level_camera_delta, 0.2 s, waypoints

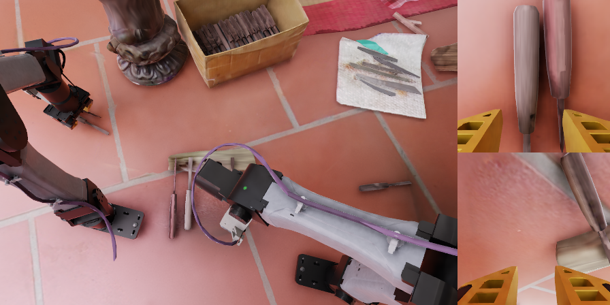R 85 621 130, 19 94 29, -85 1 53, 24. L -412 682 364, -15 98 9, 45 -1 89, 42. Camera 709, 3 94 35, 100 -3 0

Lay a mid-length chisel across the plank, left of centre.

R585488501494608513499 L503502486497500499501
